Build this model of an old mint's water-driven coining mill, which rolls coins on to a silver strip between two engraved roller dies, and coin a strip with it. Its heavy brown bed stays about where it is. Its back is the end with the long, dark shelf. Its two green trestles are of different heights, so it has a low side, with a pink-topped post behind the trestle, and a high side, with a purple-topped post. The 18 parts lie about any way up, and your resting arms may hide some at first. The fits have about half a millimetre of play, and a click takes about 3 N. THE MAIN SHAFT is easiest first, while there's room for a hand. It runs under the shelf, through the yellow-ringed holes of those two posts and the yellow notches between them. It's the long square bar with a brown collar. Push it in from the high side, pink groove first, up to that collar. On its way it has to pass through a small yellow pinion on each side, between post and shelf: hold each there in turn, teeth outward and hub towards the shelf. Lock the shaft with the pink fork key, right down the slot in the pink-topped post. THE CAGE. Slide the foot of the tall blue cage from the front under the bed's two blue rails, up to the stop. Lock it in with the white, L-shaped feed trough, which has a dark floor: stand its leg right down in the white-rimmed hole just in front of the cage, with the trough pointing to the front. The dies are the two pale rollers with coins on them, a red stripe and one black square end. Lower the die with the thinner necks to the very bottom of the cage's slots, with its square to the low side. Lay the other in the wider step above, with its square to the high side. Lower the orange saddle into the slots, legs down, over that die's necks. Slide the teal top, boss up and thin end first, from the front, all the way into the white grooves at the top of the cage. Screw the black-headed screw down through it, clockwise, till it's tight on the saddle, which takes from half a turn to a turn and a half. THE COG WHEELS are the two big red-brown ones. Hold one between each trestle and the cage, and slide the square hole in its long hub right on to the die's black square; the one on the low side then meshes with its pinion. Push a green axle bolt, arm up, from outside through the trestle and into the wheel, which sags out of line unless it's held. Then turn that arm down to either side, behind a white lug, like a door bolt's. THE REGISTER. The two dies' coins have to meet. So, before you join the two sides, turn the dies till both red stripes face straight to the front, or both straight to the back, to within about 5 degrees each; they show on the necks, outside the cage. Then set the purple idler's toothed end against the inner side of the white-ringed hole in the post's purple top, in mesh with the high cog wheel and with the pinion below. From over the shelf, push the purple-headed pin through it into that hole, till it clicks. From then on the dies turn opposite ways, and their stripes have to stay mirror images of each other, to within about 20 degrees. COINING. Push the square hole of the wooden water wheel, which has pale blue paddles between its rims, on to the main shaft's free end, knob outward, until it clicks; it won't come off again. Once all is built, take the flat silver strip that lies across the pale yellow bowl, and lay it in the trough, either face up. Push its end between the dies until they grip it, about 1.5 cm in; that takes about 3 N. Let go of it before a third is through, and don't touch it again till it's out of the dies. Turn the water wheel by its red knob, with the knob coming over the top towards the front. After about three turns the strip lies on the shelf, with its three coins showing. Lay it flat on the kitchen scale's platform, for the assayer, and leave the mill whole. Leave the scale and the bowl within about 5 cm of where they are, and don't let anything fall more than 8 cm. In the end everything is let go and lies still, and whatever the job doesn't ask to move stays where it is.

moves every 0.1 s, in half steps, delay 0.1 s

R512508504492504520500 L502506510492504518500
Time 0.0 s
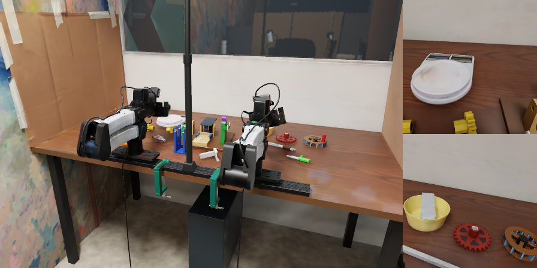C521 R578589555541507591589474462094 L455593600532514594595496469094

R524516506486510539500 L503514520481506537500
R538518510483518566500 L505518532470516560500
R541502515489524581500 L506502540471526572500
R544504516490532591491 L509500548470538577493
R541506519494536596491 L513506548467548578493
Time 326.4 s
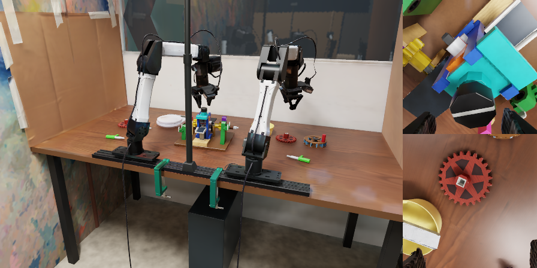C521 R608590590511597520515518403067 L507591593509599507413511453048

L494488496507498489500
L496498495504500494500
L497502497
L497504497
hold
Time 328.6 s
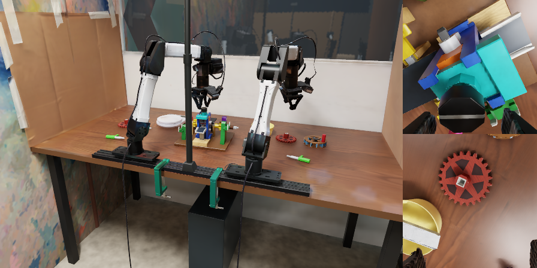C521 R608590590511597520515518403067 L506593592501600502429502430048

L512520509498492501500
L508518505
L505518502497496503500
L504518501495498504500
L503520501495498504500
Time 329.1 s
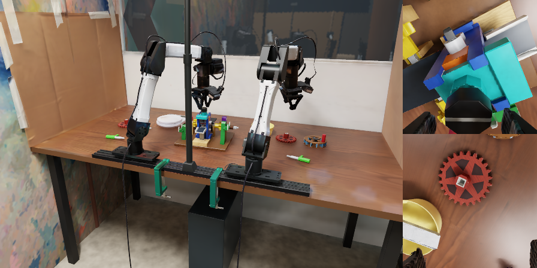C521 R608590590511597520515518403067 L507593592502600502431503428048

L502518499495498504500
L502516499495498504500
L502512499
L502506499
hold
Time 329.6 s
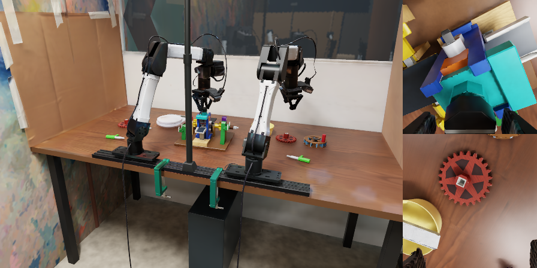C521 R608590590511597520515518403067 L507596593500600501431500427048

hold
L500498500500500500495
L500498500500500500495
L501498502500500500492
L501498502500500500492
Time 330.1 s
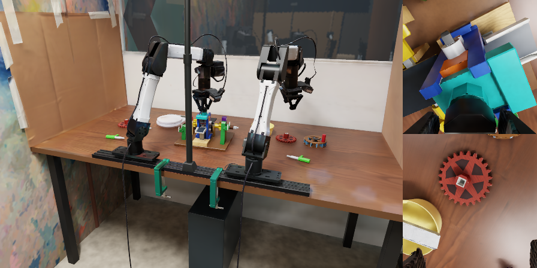C521 R608590590511597520515518403067 L507596592500600500431500427042

L501498502502500499492
L501498502502500499492
L500498500502500499492
L500498500502500499492
L500498500502500499492
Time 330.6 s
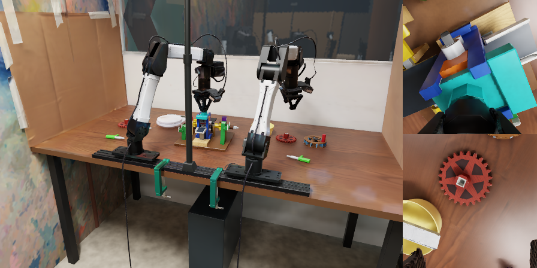C521 R608590590511597520515518403067 L507596592499600500431500427030

L500498500502500499495
L500498500502500499506
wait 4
L498498501500514500500
L498500501500528500500
L498498501500542500500
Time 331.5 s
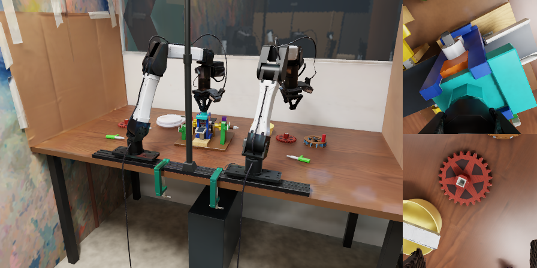C521 R608590590511597520515518403067 L507596592500600500431500428030

L500498500502550499500
L500498500500538500500
L498498501500526500500
L500498500500516500500
L500498500500510500500
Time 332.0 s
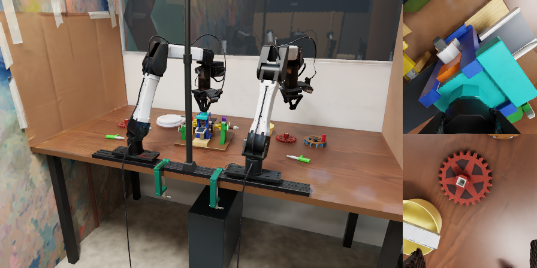C521 R608590590511597520515518403067 L507596592500600500418500443030

L500498500500508500500
hold
L500498500500520500500
L500498500502532499500
L500498500502542499500
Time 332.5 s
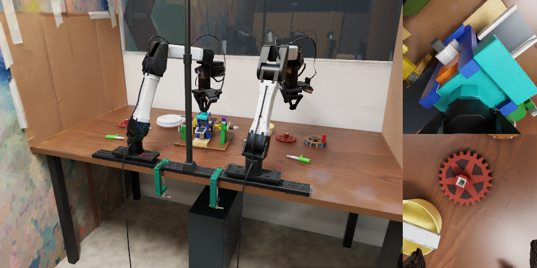C521 R608590590511597520515518403067 L507596592500600500414500448030

L498498501502548499500
L498498501500536500500
L500498500500522500500
L500498500500510500500
hold
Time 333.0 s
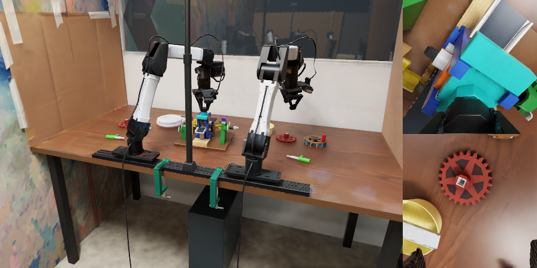C521 R608590590511597520515518403067 L507596592500600500405500468030

hold
hold
L500498500500500500517
L500498500500500500517
L500498500500500500509
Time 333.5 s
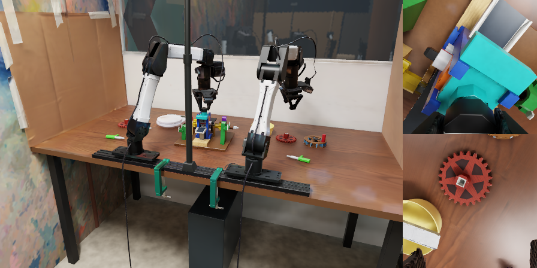C521 R608590590511597520515518403067 L507596592500600500405500469041

hold
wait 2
L501498502502454499500
L501496502500410500500
L498498501500372500500
L501498502499352498500
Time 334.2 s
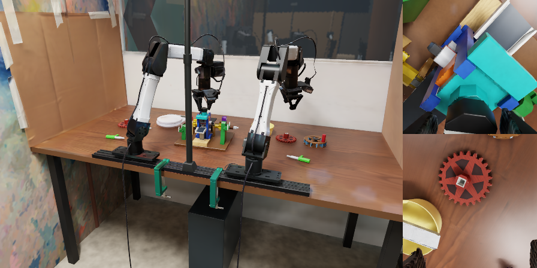C521 R608590590511597520515518403067 L507596592500600500414500450046

L501498502499342498500
L500498500498338501500
L498498501498336501500
L501498502499334498500
L501498502499334498500
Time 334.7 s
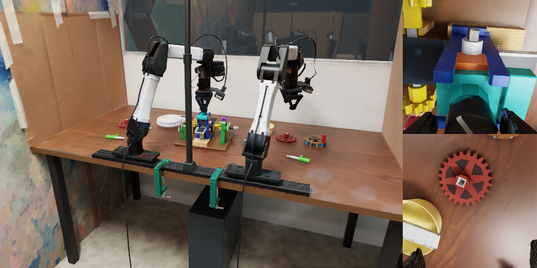C521 R608590590511597520515518403067 L507596593500600500488500401046

L500500500498334501500
L497500499498334501500
L500500500498334501500
L501498502497334499500
L501500502499334498500
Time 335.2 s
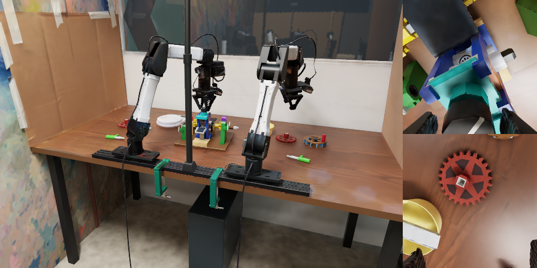C521 R608590590511597520515518403067 L507596592500600500576500434046

L501500502499332498500
L498500501498332501500
L498500501497332499500
L500500500497332499500
L498498501497332499500
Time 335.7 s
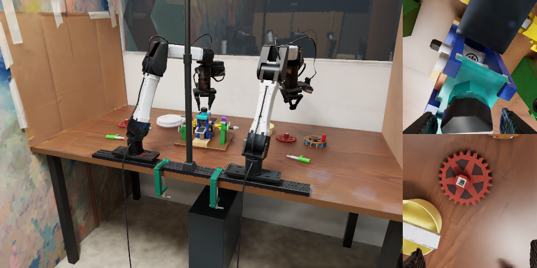C521 R608590590511597520515518403067 L507596592500600500596500526046

L498500501497332499500
L498500501498378501500
L498500501498424501500
L499500503500460500500
L499498503500478500500
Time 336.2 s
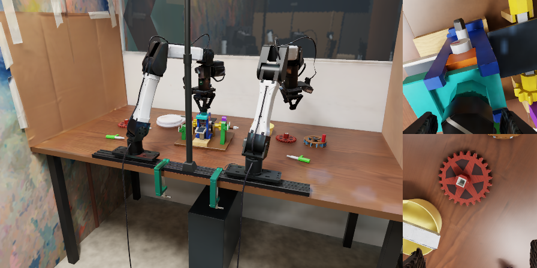C521 R608590590511597520515518403067 L508596592501600500553500585046

L499500503500486500500
L499500503500490500500
L499498503500494500500
L499500503500496500495
L501500504502498499495
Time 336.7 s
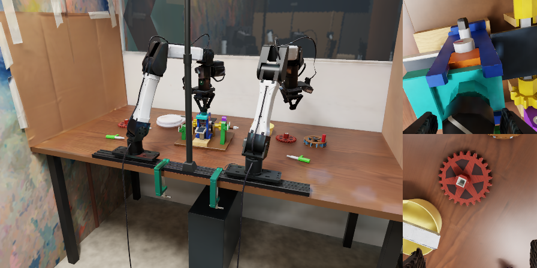C521 R608590590511597520515518403067 L508596592501600500546500589045

L501500502500500500494
L498500501500500500494
L499500503500502500494
L499500503500502500494
L501500502500502500494
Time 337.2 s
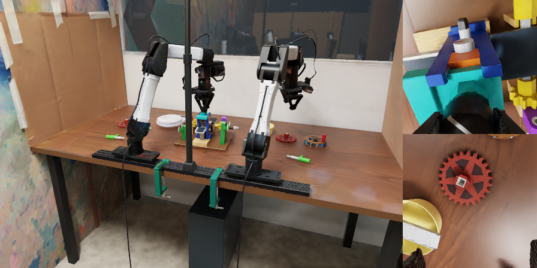C521 R608590590511597520515518403067 L508596592501600500545500589034

L500500500500502500494
L500500500500502500494
L500500500500502500495
L500500500500502500495
L500500500500502500507
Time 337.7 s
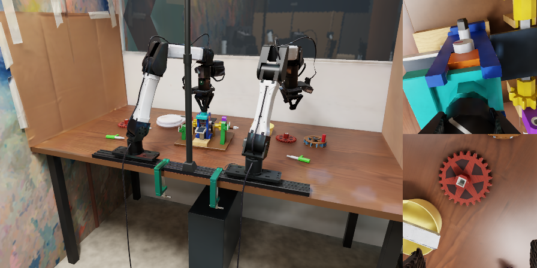C521 R608590590511597520515518403067 L508596593501600500545500589030

hold
hold
hold
L501500502502544499500
L503502501503590501500
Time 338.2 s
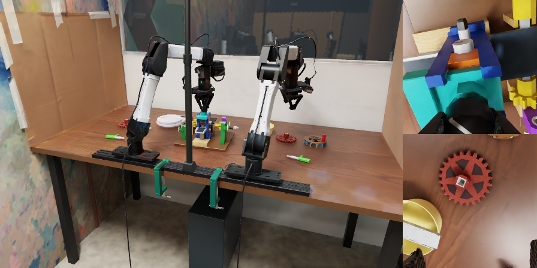C521 R608590590511597520515518403067 L508596593501600500548500588030

L500502500503626501500
L500502500503644501500
L500502500503654501500
L500502500503658501500
L500502500503660501500
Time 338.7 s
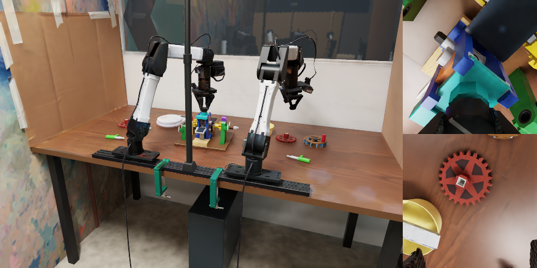C521 R608590590511597520515518403067 L508596593501600500595499532030

L500502500503660503500
L500502500503662503500
L500502500503662501500
L502502499503662501500
L502502499503662501500
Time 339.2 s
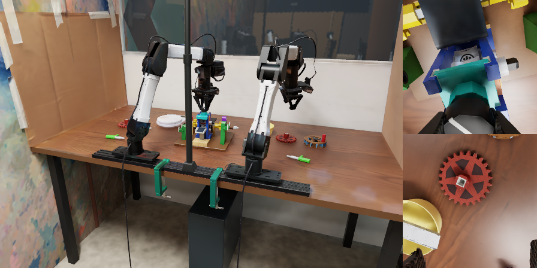C521 R608590590511597520515518403067 L507596593500600500579499439030

L502502499503616501500
L502502499503572501500
L502502499503536501500
L502502499500520500500
L502502499500512500500
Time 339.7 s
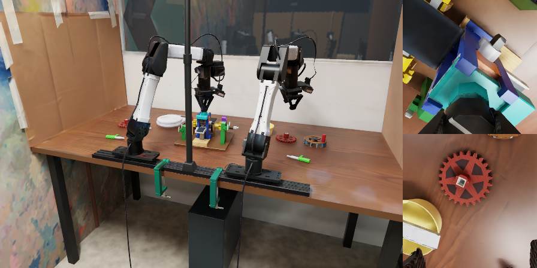C521 R608590590511597520515518403067 L507596592500600499534499406030

L502502499500508500500
hold
hold
hold
L502502499503542501500
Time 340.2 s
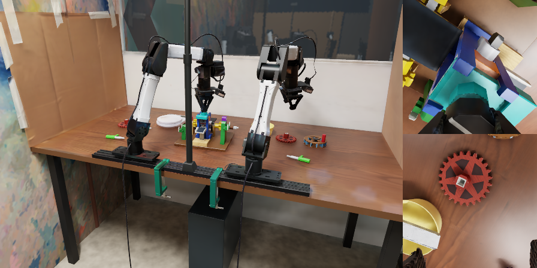C521 R608590590511597520515518403067 L507596592500600499530499405030

L502502499503586501500
L500502500503578501500
L500502500503554501500
L501502497501528502500
L501502497500514500500
